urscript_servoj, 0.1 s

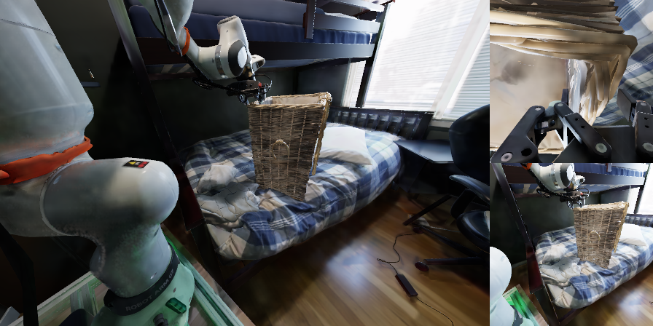R joints 39 -1 -24 -119 0 153 -5, 661 172 456, 54 15 -83, -32 95 -3, 62. Camera 24 -305 550, 65 60 -46, 64 -76 -9
servoj([0.6750, -0.0145, -0.4231, -2.0750, -0.0065, 2.6742, -0.0833])
rq_move(75)

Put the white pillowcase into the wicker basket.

servoj([0.6659, -0.2086, -0.3831, -2.1162, -0.1784, 2.4925, 0.0991])
rq_move(1)
